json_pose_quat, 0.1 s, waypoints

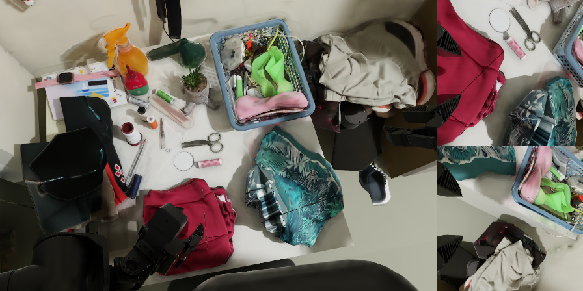R 331 -376 203, 45 21 -87, 43 -90 0, 50. L 230 84 78, 40 -46 -79, -76 -65 0, 49. Camera 157 29 820, 30 -6 -95, -18 -98 0
{"right": {"position": [0.331, -0.376, 0.203], "rotation": [0.055, -0.943, -0.212, -0.251], "gripper": 0.050}, "left": {"position": [0.230, 0.084, 0.078], "rotation": [0.135, 0.860, -0.395, 0.294], "gripper": 0.049}}

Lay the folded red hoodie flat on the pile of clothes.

{"right": {"rotation": [0.057, -0.944, -0.212, -0.247]}, "left": {"position": [0.234, 0.079, 0.063], "rotation": [0.135, 0.861, -0.394, 0.294], "gripper": 0.050}}
